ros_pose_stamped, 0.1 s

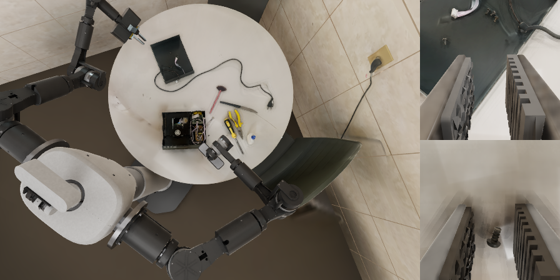R 353 -258 12, -1 0 -100, -19 -98 0, 18. L 629 368 139, 5 -71 -71, -100 -7 -1, 15. Camera 298 -293 1338, 10 7 -99, 58 -81 0
right_pose: {position: {x: 0.3526, y: -0.2584, z: 0.0122}, orientation: {x: -0.995, y: 0.096, z: 0.004, w: 0.001}}
right_gripper: {position: 0.0178}
left_pose: {position: {x: 0.6294, y: 0.3679, z: 0.1386}, orientation: {x: 0.675, y: -0.631, z: 0.282, w: 0.259}}
left_gripper: {position: 0.0149}

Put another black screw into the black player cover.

right_pose: {position: {x: 0.3525, y: -0.2588, z: 0.0122}, orientation: {x: -0.996, y: 0.094, z: 0.003, w: 0.000}}
right_gripper: {position: 0.0124}
left_pose: {position: {x: 0.6295, y: 0.3679, z: 0.1386}, orientation: {x: 0.675, y: -0.631, z: 0.282, w: 0.258}}
left_gripper: {position: 0.0148}
